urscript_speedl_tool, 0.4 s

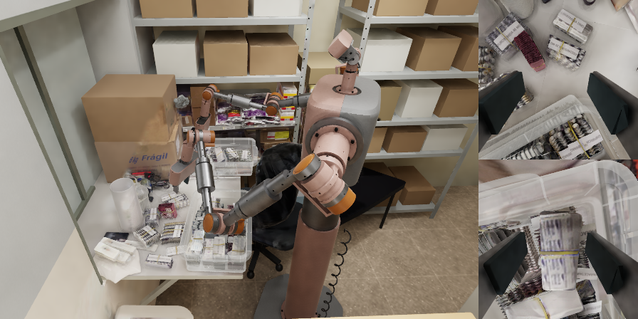R -217 854 1410, -20 98 4, 22 0 98, 56. L -250 815 994, -25 95 21, 53 -4 85, 60. Camera 981, 0 56 83, 100 0 0

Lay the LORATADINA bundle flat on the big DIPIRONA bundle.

speedl(in_tool([0.008, -0.001, -0.090, 0.00, 0.00, 0.00]), a=5) # right
rq_move(73) # right
speedl(in_tool([0.154, 0.040, 0.208, -0.45, 0.45, 0.27]), a=5) # left
rq_move(18) # left
